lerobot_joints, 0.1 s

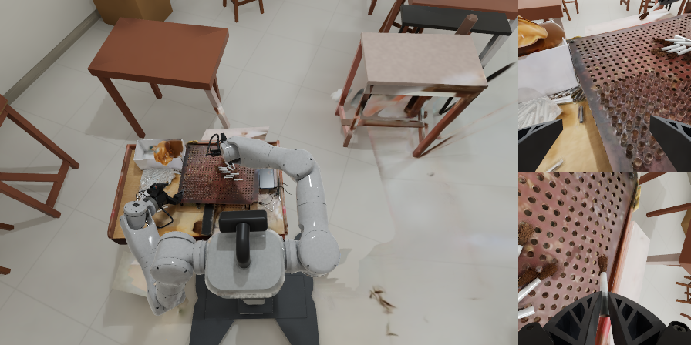R joints 1 -89 -27 -65 37 33 21, 577 122 136, 53 29 -80, 77 23 60, 7. L joints 109 -73 -127 -115 8 37 -65, 382 351 113, 73 -33 -60, -41 -91 0, 89. Camera -161 -47 1291, 46 0 -89, -2 -100 -1
{"right_j1.pos": 1.4, "right_j2.pos": -88.9, "right_j3.pos": -27.5, "right_j4.pos": -64.8, "right_j5.pos": 37.4, "right_j6.pos": 33.2, "right_j7.pos": 21.1, "right_grip.pos": 7, "left_j1.pos": 109.4, "left_j2.pos": -73.1, "left_j3.pos": -126.7, "left_j4.pos": -114.7, "left_j5.pos": 7.9, "left_j6.pos": 36.7, "left_j7.pos": -64.7, "left_grip.pos": 100}

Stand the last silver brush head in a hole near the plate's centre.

{"right_j1.pos": 7.9, "right_j2.pos": -92.8, "right_j3.pos": -39.1, "right_j4.pos": -66.1, "right_j5.pos": 23.7, "right_j6.pos": 19.7, "right_j7.pos": 26.2, "right_grip.pos": 0, "left_j1.pos": 109.4, "left_j2.pos": -73.1, "left_j3.pos": -126.7, "left_j4.pos": -114.7, "left_j5.pos": 7.9, "left_j6.pos": 36.7, "left_j7.pos": -64.7, "left_grip.pos": 100}
